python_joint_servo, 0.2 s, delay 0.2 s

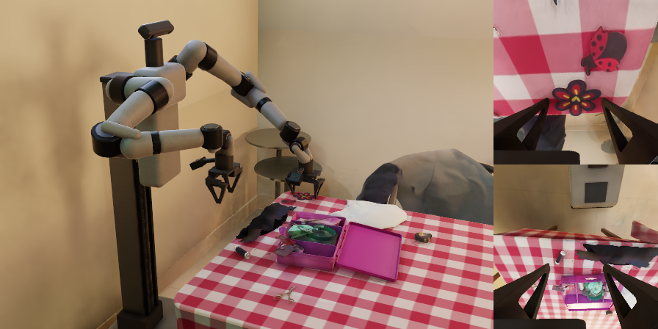R joints -5 74 -7 -141 -23 -50 -92, 310 -192 161, 0 -1 -100, 4 100 -1, 89. L joints -40 46 -60 -86 -22 20 -62, 460 240 12, 0 1 -100, -99 15 0, 90. Camera 906 -1659 837, -32 88 -34, 94 34 0
right.servo_j([-0.082, 1.290, -0.117, -2.453, -0.406, -0.874, -1.607])
right.gripper.move(0.089)
left.servo_j([-0.707, 0.802, -1.042, -1.497, -0.383, 0.355, -1.076])
left.gripper.move(0.090)

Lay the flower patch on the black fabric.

left.servo_j([-0.702, 0.796, -1.039, -1.490, -0.386, 0.352, -1.077])
left.gripper.move(0.084)
